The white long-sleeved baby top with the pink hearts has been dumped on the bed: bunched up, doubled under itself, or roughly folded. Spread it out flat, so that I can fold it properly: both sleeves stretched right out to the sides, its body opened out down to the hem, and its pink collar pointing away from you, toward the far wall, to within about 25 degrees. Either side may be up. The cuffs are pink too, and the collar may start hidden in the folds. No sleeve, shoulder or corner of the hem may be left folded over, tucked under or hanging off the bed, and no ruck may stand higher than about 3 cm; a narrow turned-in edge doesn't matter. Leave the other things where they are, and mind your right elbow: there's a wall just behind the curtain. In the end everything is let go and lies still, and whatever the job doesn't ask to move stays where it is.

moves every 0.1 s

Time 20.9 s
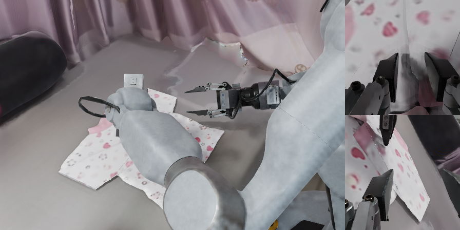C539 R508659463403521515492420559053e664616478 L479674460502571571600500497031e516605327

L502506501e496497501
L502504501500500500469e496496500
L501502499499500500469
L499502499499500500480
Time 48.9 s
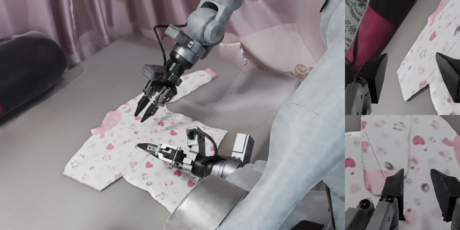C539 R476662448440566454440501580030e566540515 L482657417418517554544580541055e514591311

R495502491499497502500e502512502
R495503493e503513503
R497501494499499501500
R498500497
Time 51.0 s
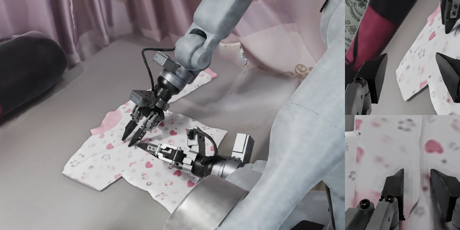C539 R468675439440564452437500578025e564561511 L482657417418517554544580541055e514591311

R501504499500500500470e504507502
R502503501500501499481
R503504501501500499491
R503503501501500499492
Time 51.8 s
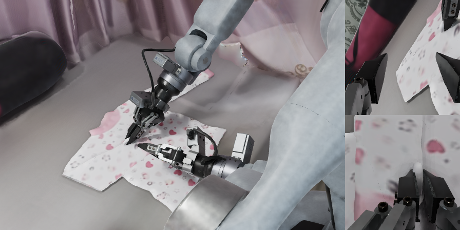C539 R468675438440564452438500578010e564561511 L482657417418517554544580541055e514591311

R501502501
R501502501
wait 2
R500488499505497494492
R498474498510494488492
R494463495512493487492
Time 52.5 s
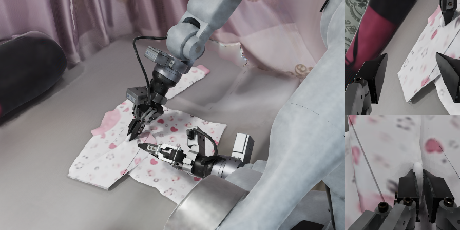C539 R469672440451576457434501576010e561553509 L482657417418517554544580541055e514591311

R490457489511493489492e487467489
R488460485511495491492e488477487
R485463483510498494492
R485465481511498495492
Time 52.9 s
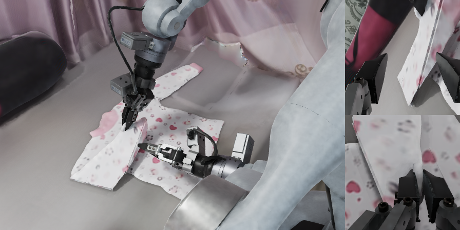C539 R468660437467590470430498572010e555543503 L482657417418517554544580541055e514591311

R486467483512499495492
R488477488507499498492
R491487492
R495495497
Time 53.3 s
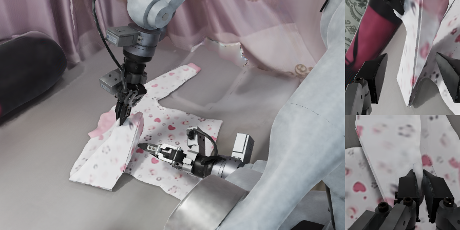C539 R465655434471593479430495571010e550537496 L482657417418517554544580541055e514591311

R496495496
R496495496
R496495495
R496496496
R498497497
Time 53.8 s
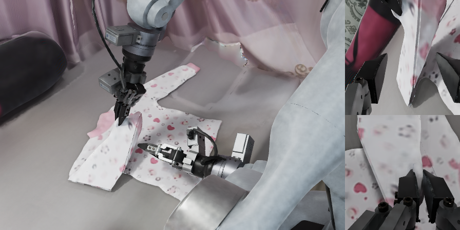C539 R465654434471593478430495571010e550537496 L482657417418517554544580541055e514591311

R499498498
R499499499
hold
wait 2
L492505511497494501505
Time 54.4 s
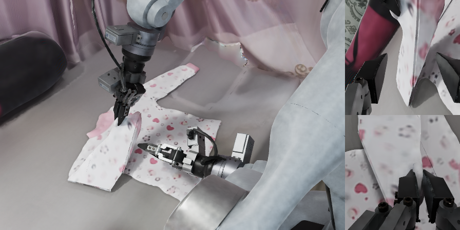C539 R465654433470593478430495571010e550537496 L482658417417518553543581540056e515592312

L484510522494488502505
L485507527496490502500
L481507519497493501500e513524515
L476509515497495501500e514520511
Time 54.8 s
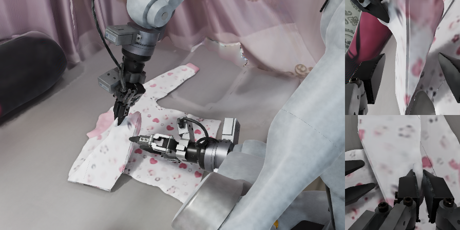C539 R464653434470593478430495571010e550537496 L475661426411519541536584540060e517602322

L473508513499496500500
L473507511
L472505512
L472504512
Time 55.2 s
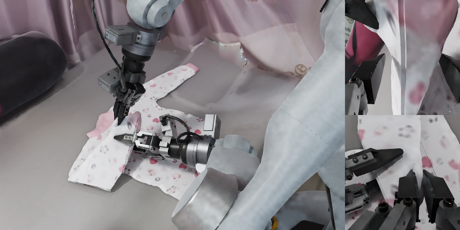C539 R464653434470593478430495571010e550537496 L466664430410520539536584540060e517605326

L482502507e501503504
L494497500500500501494e504502497
L503495496500500500494
L507493495500500500492
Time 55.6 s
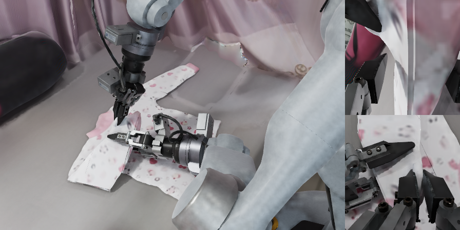C539 R464653434470593478430494571010e550537496 L462663431410519539535585540054e517605325

L511494495500500500495
L510497497
L508496497
L509494495
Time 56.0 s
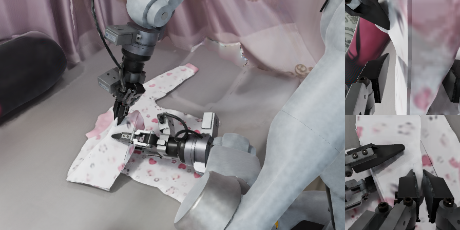C539 R464653434470593478430494571010e550537496 L465661429410519539535585540051e518604323

L509493494501500500495
L508493495501500500495e507499490
L505493496500501500495e506499491
L502494497
